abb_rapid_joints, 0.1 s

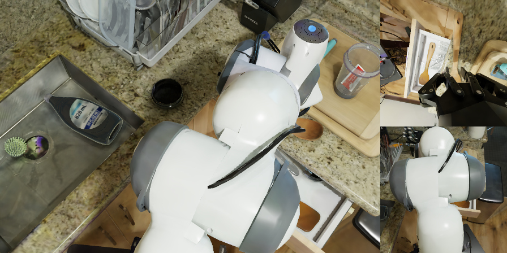R joints -26 18 2 -116 1 136 82, 553 -245 243, 3 0 -100, 95 -31 3, 42. Camera 1 -60 1199, 45 4 -89, 9 -100 0
MoveAbsJ [-25.8,18.5,1.6,-115.8,1.2,135.5,82.0], vmax, fine, tool0;
g_MoveTo 42.0;

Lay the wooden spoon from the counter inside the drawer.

MoveAbsJ [-25.3,21.8,1.5,-110.9,-0.3,132.6,81.9], vmax, fine, tool0;
g_MoveTo 41.9;
